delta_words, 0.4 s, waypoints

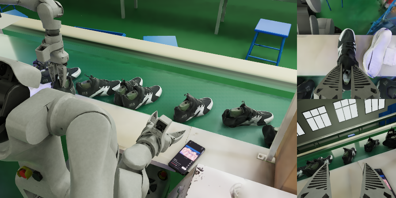R 80 704 700, 39 37 85, 82 28 -50, 119. L -423 718 974, -7 99 -14, -92 -1 38, 28. Camera 833, 0 64 77, 100 0 0

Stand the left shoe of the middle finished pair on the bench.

L down 23 near 6 tipnear 1 close 16
